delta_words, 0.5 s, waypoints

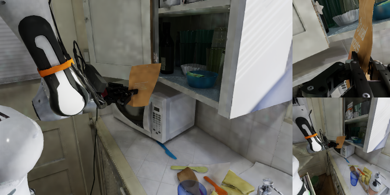R -56 247 723, 82 2 57, 54 31 -78, 16. Camera 605, -1 36 93, 100 2 0

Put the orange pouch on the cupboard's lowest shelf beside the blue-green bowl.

R right 26 up 102 near 11 tipnear 15 ccw 3 tipright 15 close 16
